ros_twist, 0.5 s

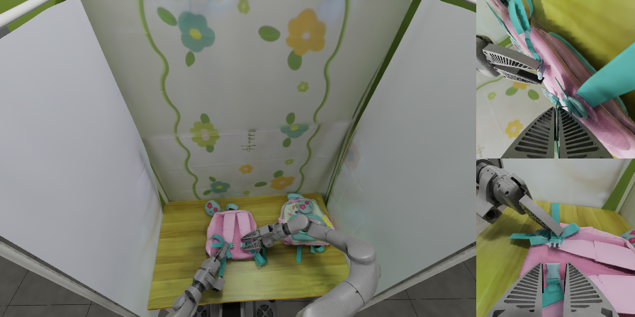R 443 -71 74, -3 82 -58, 99 12 11, 38. L 435 25 86, 85 -46 -24, 8 57 -82, 3. Camera -46 -18 1259, 68 -2 -73, -2 -100 1

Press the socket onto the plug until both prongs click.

right_twist: {linear: {x: -0.002, y: 0.014, z: -0.016}, angular: {x: -0.18, y: -0.05, z: -0.09}}
right_gripper: {position: 0.037}
left_twist: {linear: {x: 0.000, y: 0.000, z: 0.000}, angular: {x: 0.00, y: 0.00, z: 0.00}}
left_gripper: {position: 0.000}
